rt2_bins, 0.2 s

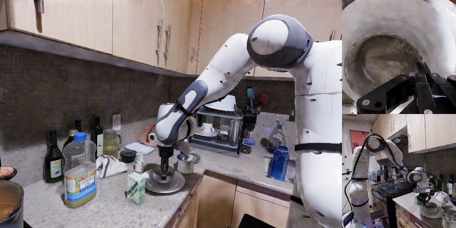R 517 -89 57, 3 -6 -100, -61 79 -7, 4. Camera 96 488 470, 57 -81 -16, -81 -58 7

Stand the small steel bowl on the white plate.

0 128 128 124 128 128 128 254
